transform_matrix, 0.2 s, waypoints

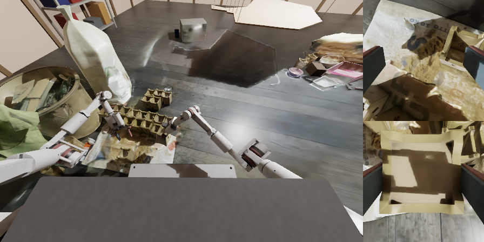R 519 139 302, 14 51 -85, 95 -30 -2, 70. L 485 407 276, -46 -28 -84, -28 95 -16, 78. Base. Camera 117 0 1046, 56 1 -83, 1 -100 0
right matrix: 0.267 0.953 0.145 0.519 0.806 -0.303 0.508 0.139 0.528 -0.019 -0.849 0.302; gripper: 0.070
left matrix: -0.841 -0.277 -0.464 0.485 -0.159 0.947 -0.278 0.407 0.517 -0.160 -0.841 0.276; gripper: 0.078
base: 0.000 0.000 0.000

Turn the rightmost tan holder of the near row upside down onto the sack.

right matrix: 0.263 0.955 0.137 0.515 0.845 -0.297 0.444 0.153 0.465 -0.001 -0.886 0.261; gripper: 0.028
left matrix: -0.904 -0.147 -0.401 0.469 -0.083 0.981 -0.173 0.445 0.419 -0.123 -0.900 0.244
base: 0.000 0.000 0.002
